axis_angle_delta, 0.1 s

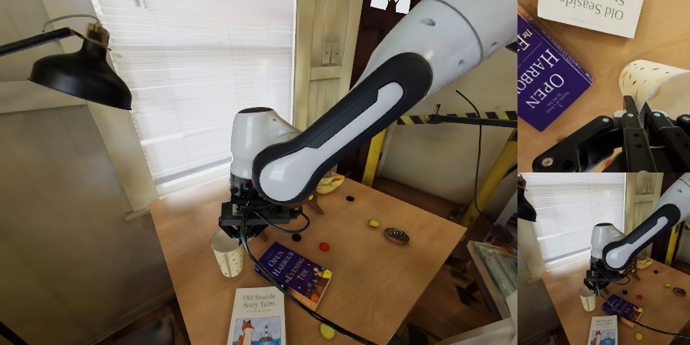R 694 126 124, 13 10 -99, 80 58 16, 7. Camera 469 432 532, 42 -78 -47, -89 -44 -5

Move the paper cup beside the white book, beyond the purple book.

position: 0.2 0.0 -2.0; rotation: -0.82 0.47 -0.31 0.8; gripper: 0.8
